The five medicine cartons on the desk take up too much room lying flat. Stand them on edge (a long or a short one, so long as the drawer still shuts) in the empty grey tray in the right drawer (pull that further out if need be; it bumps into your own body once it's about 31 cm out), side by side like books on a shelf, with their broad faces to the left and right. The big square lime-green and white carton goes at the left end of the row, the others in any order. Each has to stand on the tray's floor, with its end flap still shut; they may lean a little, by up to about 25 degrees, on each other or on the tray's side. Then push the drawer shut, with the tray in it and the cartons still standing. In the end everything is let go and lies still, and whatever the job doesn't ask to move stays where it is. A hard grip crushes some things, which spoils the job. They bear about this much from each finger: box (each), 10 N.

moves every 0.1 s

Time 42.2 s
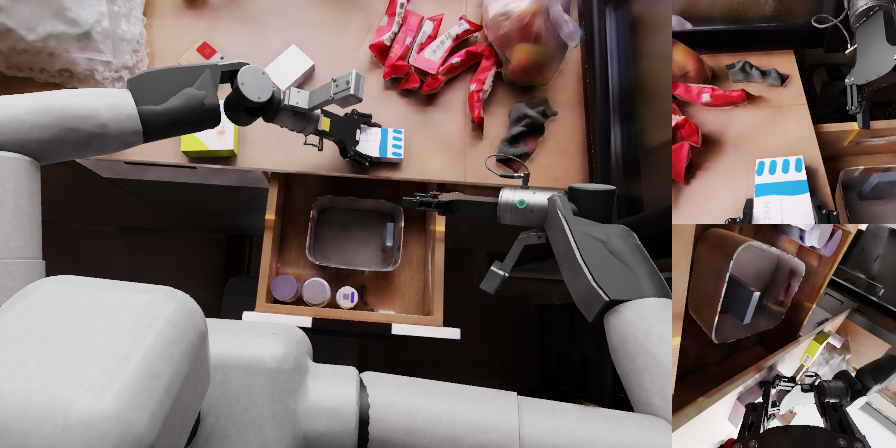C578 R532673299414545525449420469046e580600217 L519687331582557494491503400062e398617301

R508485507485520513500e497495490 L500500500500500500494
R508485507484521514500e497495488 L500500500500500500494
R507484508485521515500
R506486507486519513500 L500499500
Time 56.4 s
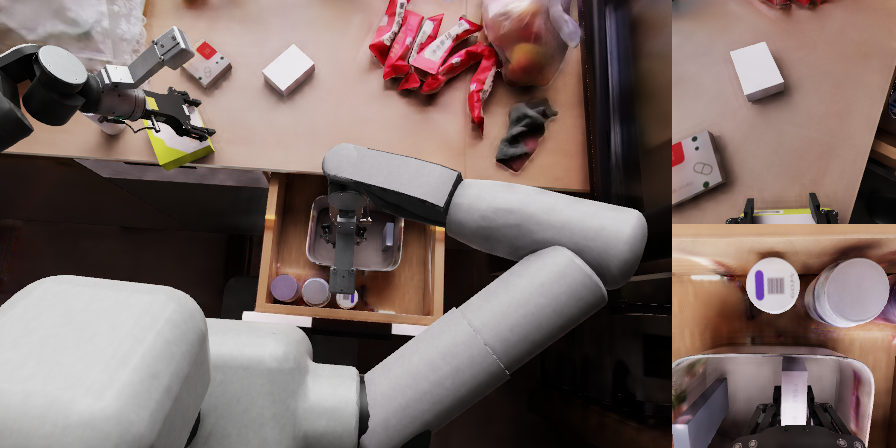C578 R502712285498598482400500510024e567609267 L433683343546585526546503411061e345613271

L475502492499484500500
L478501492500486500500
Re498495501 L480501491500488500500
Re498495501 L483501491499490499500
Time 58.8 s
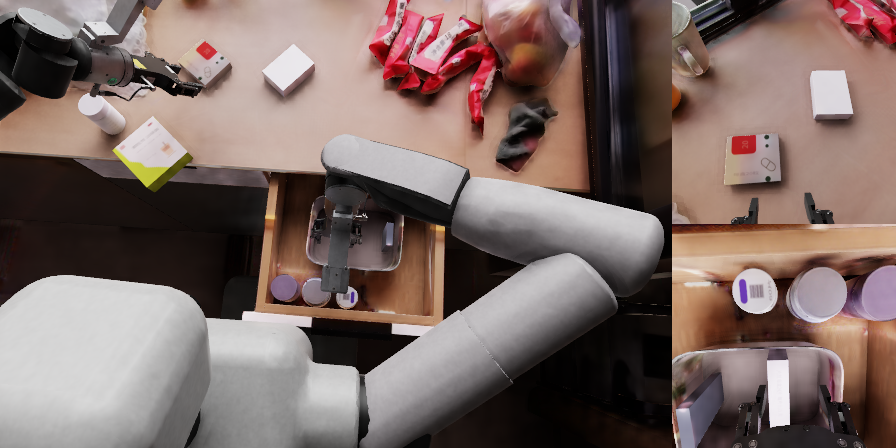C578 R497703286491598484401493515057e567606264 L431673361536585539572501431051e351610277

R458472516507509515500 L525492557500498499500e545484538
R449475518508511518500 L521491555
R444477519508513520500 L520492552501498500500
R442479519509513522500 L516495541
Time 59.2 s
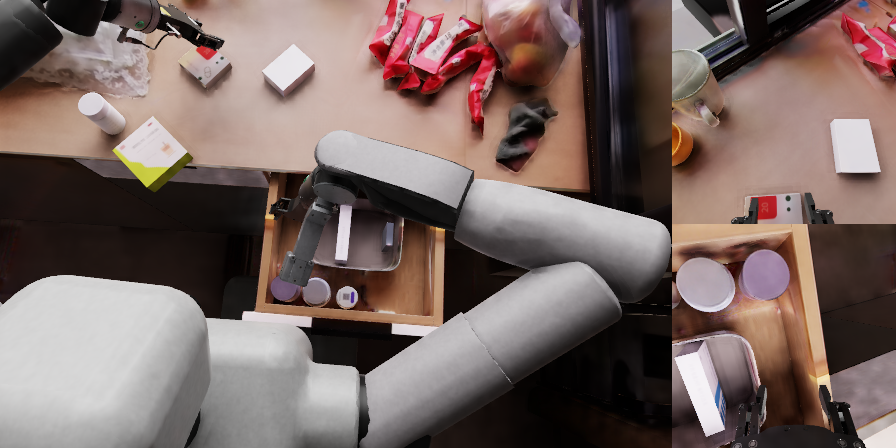C578 R474692295462593500411464529057e568607263 L440670381536584539574500432051e367607290

R442481520509513522500e504526504 L512497532500498501500
R443485520509513523500e502533508 L505499518
R441487518509512525500 L502500506
R442492516511512525500 Le503492499
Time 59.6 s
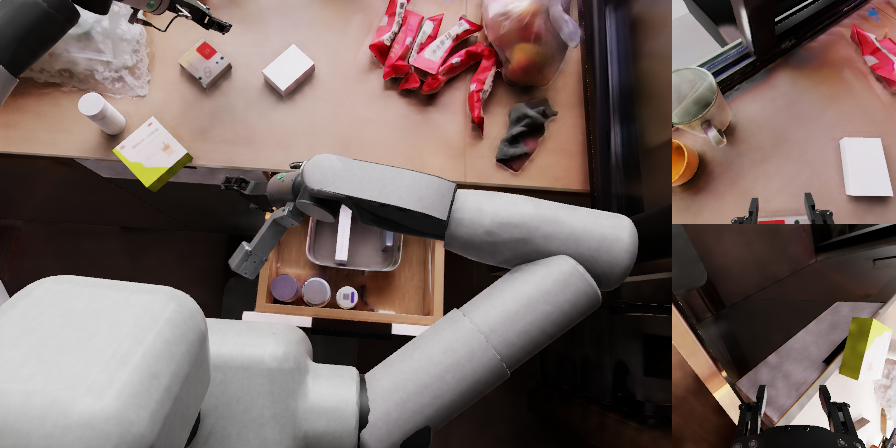C578 R450684306435572525437431536057e567618267 L442670387535585539575500433051e374606294

R440494516513512525500 Le503491499
R442500511512511522500e475553527 L499498502
R444503509512510521500e467562525 L500498501
R453507504508508518500
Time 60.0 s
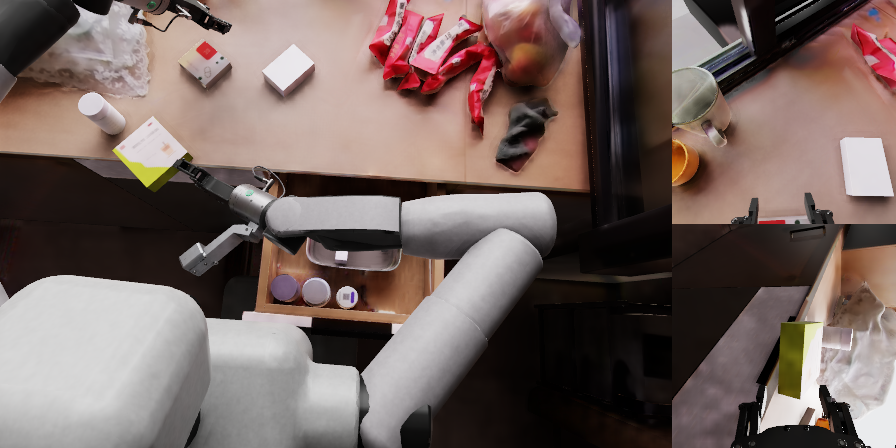C578 R428682314423540550470408526057e558635277 L442669387535585540575500433051e375605293

R463510501506505513500
R480506499504502507500
R493506497 Le502494499
Le502495499
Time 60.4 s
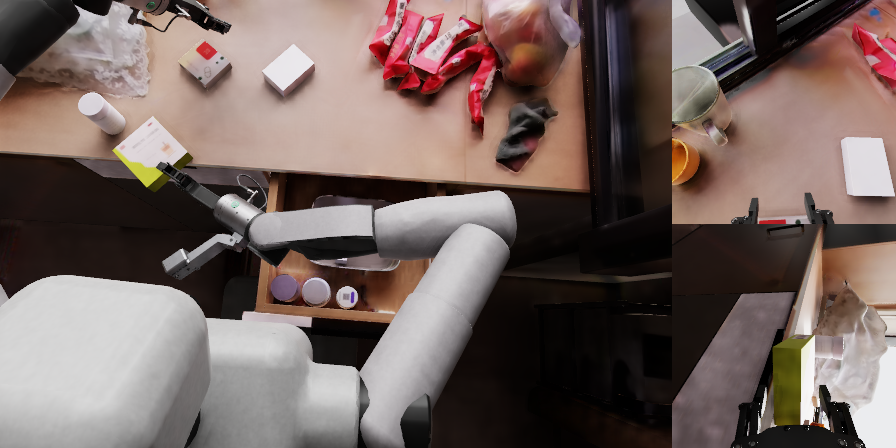C578 R421684314421530554479405523057e551644280 L442669387535585540575500434051e375604293

hold
hold
hold
hold
R495502504
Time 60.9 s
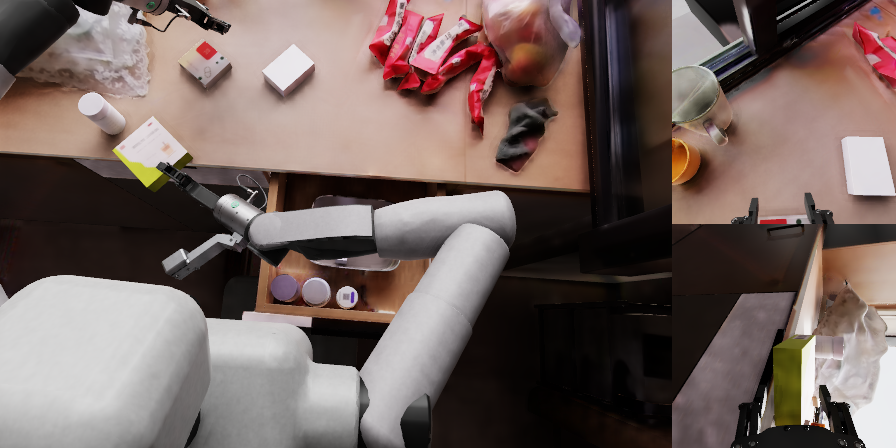C578 R420684314421530554479405523057e550644280 L441669387535585540575501434051e375603293

R489504508
R484505511
R481506512
R484505510
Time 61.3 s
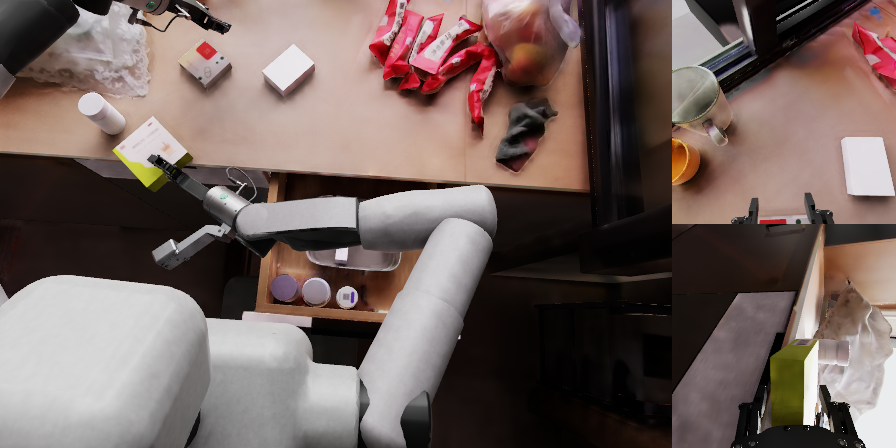C578 R414686319421530554479405522057e545646283 L442669387535585540575501434051e375603293

R488504507
R494503503
R497501500
hold
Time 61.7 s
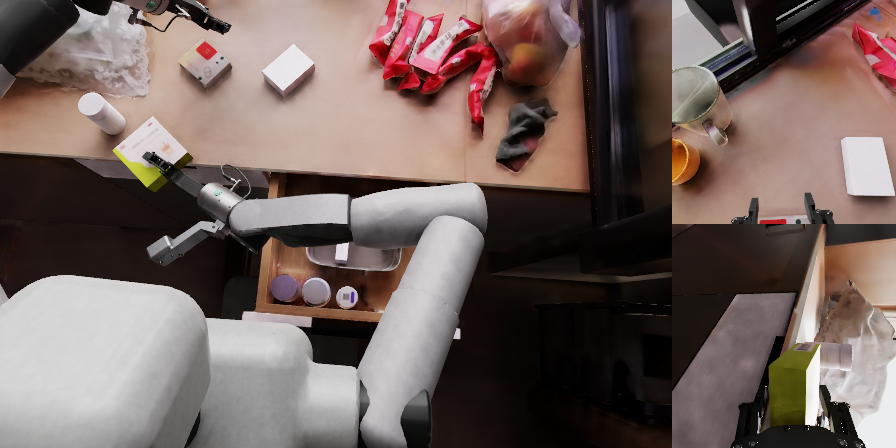C578 R412687320421530554479405522057e542647284 L442669387535585540575501434051e375603293

hold
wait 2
R500499500500501500495
R500498500500501500495
R499496500500500500494
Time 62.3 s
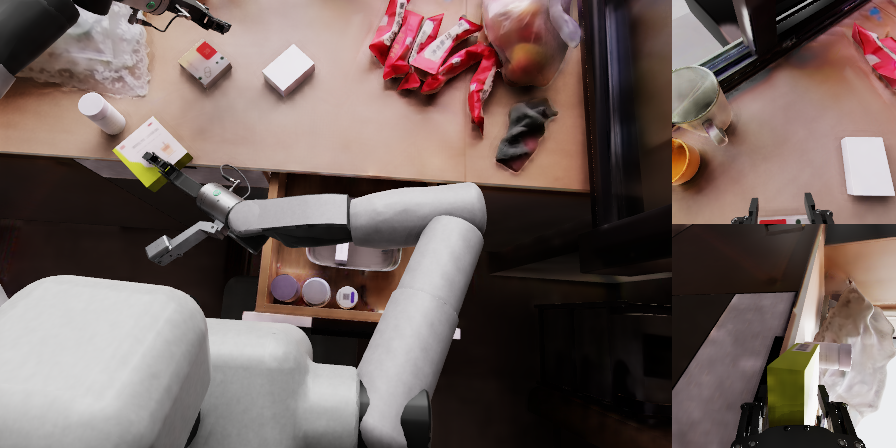C578 R412686320422530554479405523053e542647284 L442669387535585540575501434051e375603293

R499494501500500500494
R499492501500500500494
R499492501500500500494
R499492501501500500494
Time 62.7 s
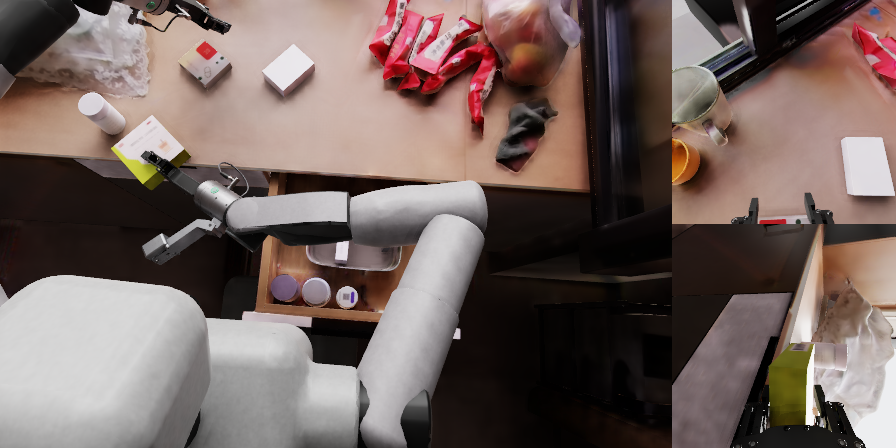C578 R412684320422531554479405523045e542646284 L442669387535585540575501434051e375603293

R499492501501500500494
R499492501500500500494
R500492501500500500494
R500492501501500500494
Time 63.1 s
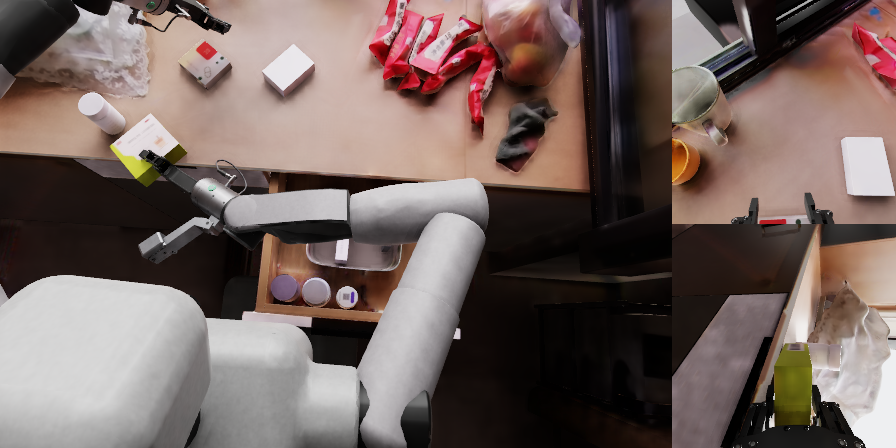C578 R411682320421531554479405523037e542644285 L442669387535585540575501434051e375603293

R500494501501500500494
R500496502500501500495
R501497501
R500498500
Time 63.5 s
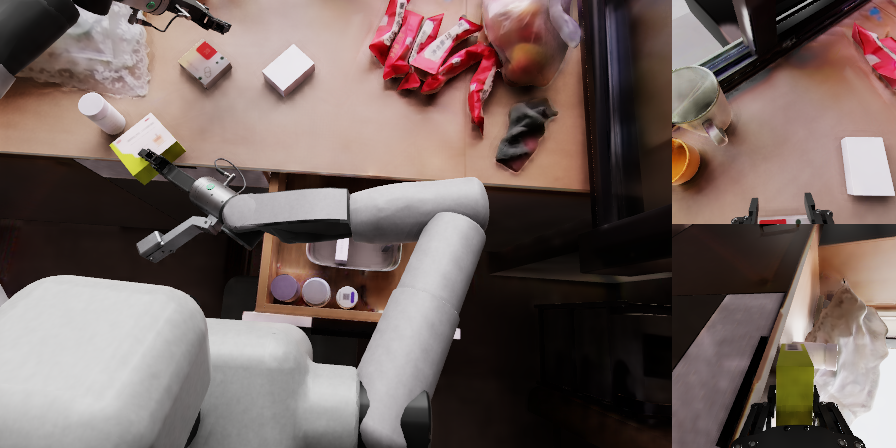C578 R411681321422531554479405523035e542644285 L442669387535585540575501434051e375603293

R500498500501500500507
R501494501
R501490501
R501487501
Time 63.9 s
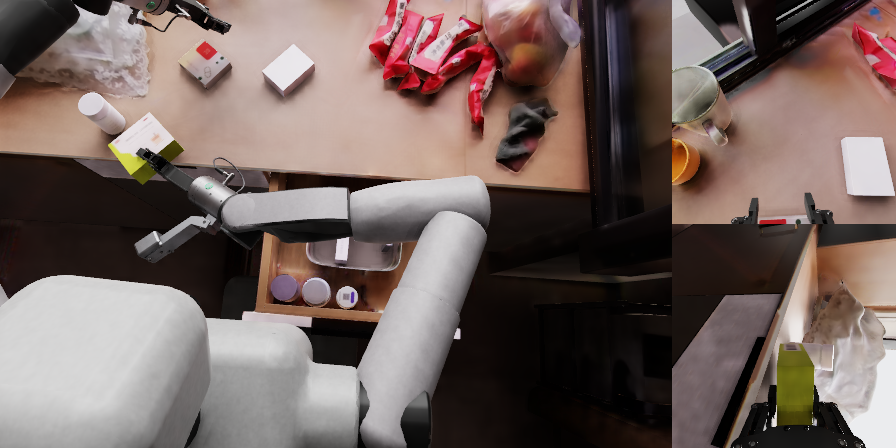C578 R411678320422531554478405523034e542643285 L442669387535585540575501434051e375603293

R501485502
R501490502
R501495501e502503498
R501499501e502504498
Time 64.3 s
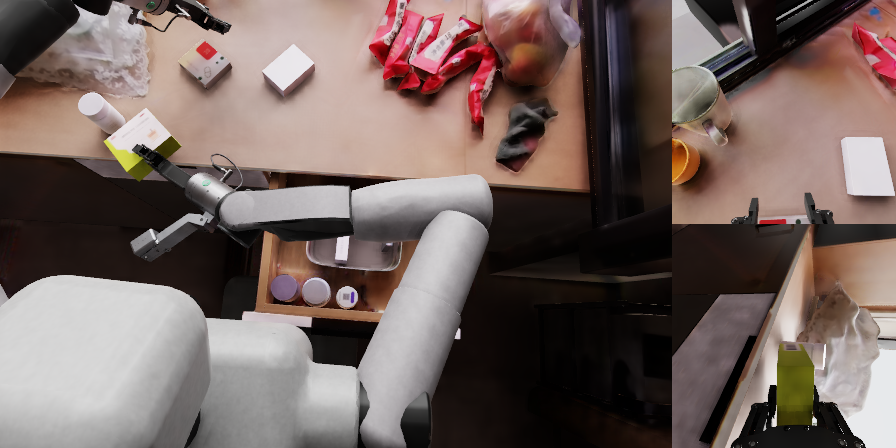C578 R411675321422531554478405522034e543642285 L442669387535585540575501434051e375603293

hold
hold
hold
R509493504501498494500 L501507500500501500500
R518486506502496487500 L501515500500503500500
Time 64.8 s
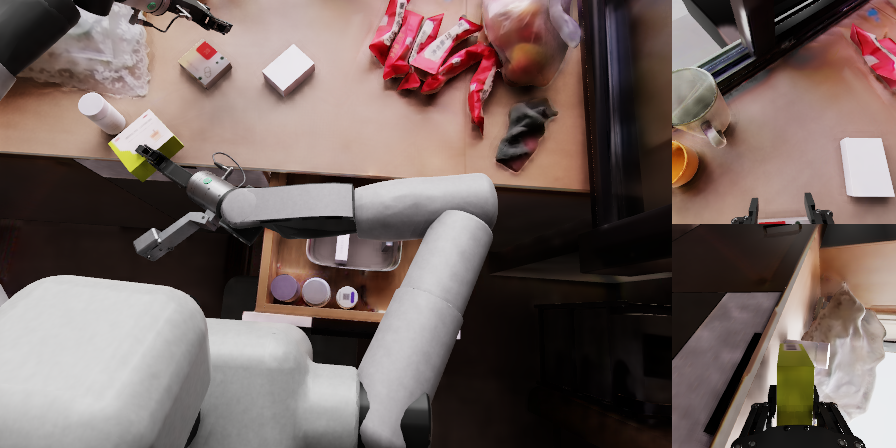C578 R414675321423536552472407522034e544637285 L442670387536585540574500432051e376604293

R528475511504494480500 L500521500500503501500
R534471512505493475500 L499521501501503502500
R541467515506492471500 L500512500
R544468513505492469500 L499505499
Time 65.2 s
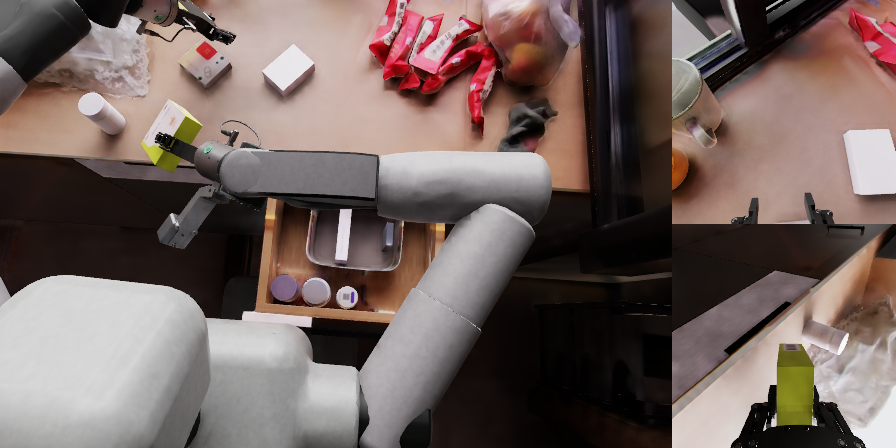C578 R429668323437563544435425514034e549616283 L442676387536585539571502430051e376606294

R549470510504493469500e506458488
R550474504502492469500e503469489
R552482495498493472500
R554486489496494473500
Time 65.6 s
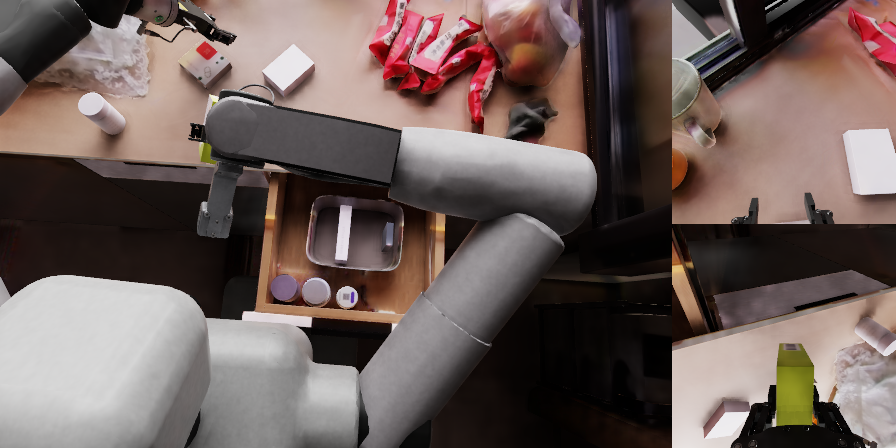C578 R451661322466587537408461506034e551602278 L443676387536585539571502430051e376606294

R555493481493494475500
R555498476491494477500
R553507470489496482500
R550512466487498485500e508471475
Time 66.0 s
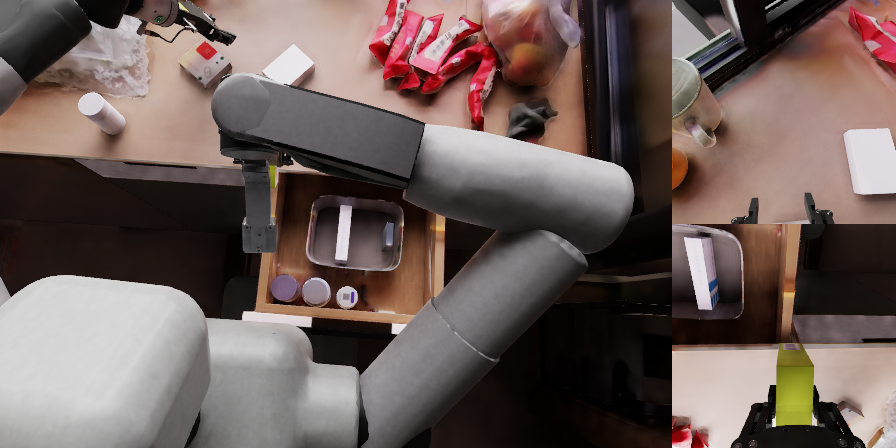C578 R472662309491598520400491501034e554595273 L442677387536585539571502430051e376606294

R547520463484500489500e509473474
R546523466484502492500
R539530468483504497500
R531535470482505500500e516510491
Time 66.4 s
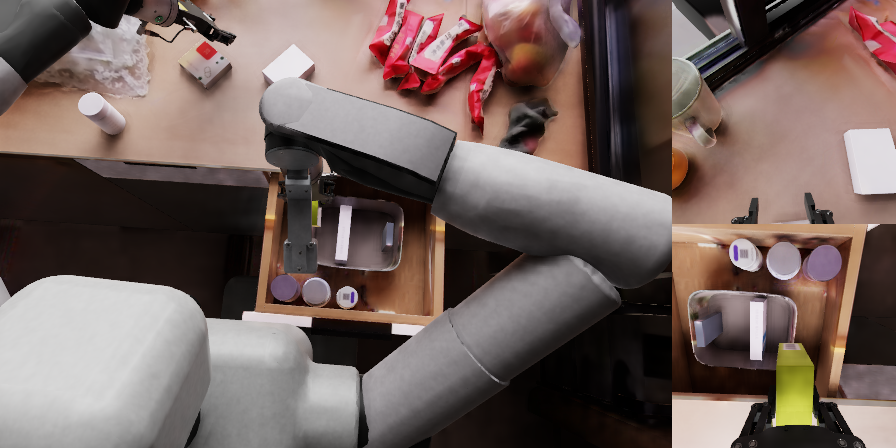C578 R489673295500600495400500505034e559591265 L442677387536585539571502430051e376606294

R522533476484505502500e510508495
R517529484488505502500
R509517492494503501500
R504506497
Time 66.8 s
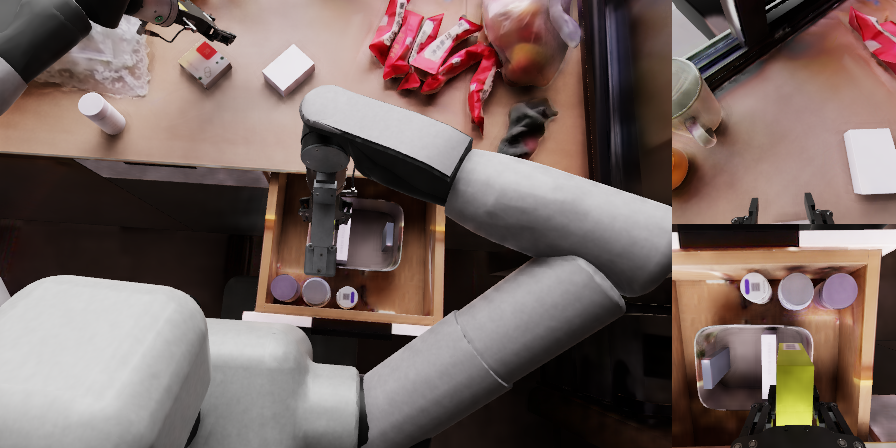C578 R494682290497598482401499510034e562594264 L442677387536585539571502430051e376606294

hold
hold
R500506500 L500509500
R500510499 L500517500
R501520498 L499524499
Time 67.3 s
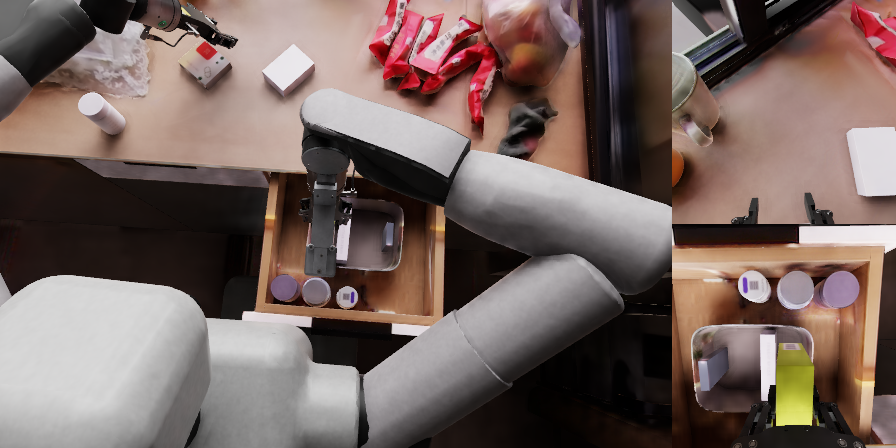C578 R494685290497598483401498510034e562595265 L443681388536585539571502430051e376608295

R501527498e489496509 L498527498
R500531496e488497511 L495521495499499500500
R503531498 L493513493
R501526498 L490504493500494499500
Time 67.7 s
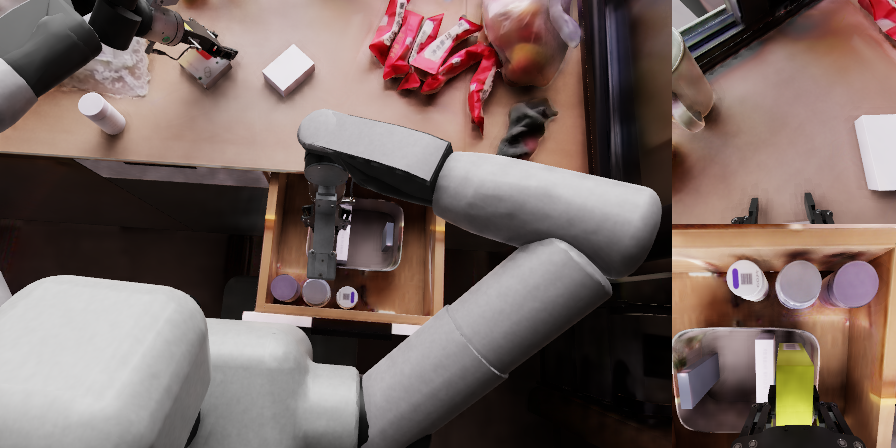C578 R494697290497598483401498510034e559596268 L440687386535585540573502432051e373611294

R501521497 L487500492500490500500
R501514499 L487499490499486500500
R501509499 L487498490499484499500
R500505500 L490499491500487499500
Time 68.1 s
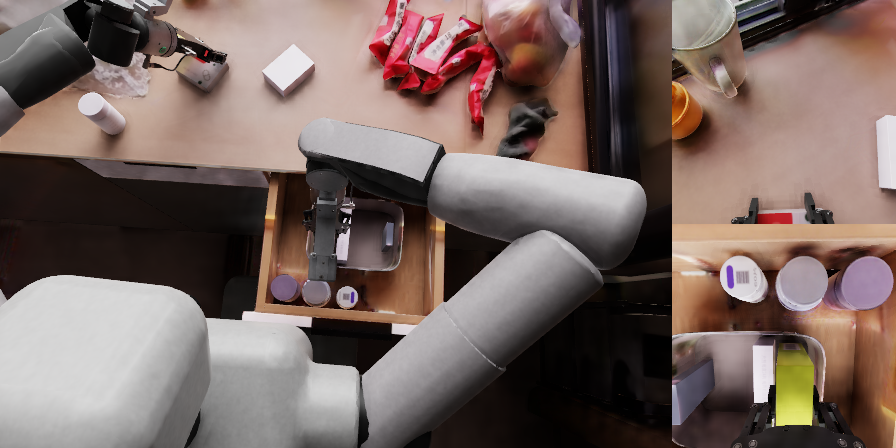C578 R494701289497598482401499510034e559598270 L434687383526585546586502448051e368611292

R500502500 L492500493500490500500
L497500495500496500500
hold
hold
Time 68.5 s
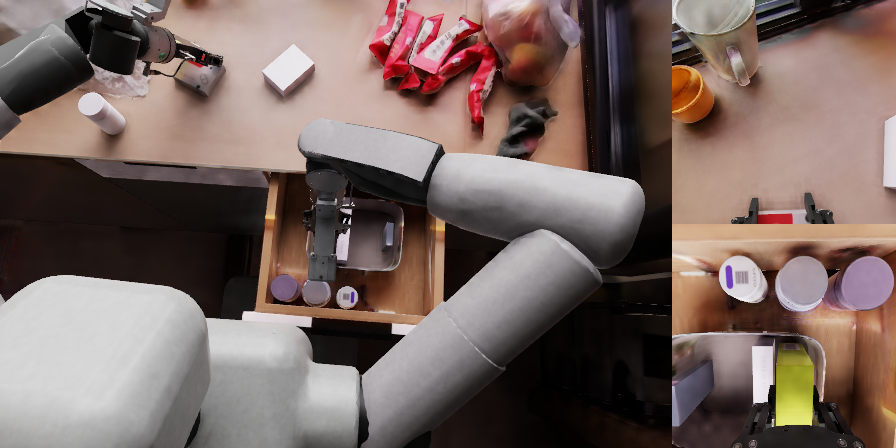C578 R494702289497598482401499510034e559599271 L432687381523585548589502454051e366612291

hold
hold
R501501500499500499514 L503496503
R501500500499500499507 L504493506
R500499499 L507486508500501500500
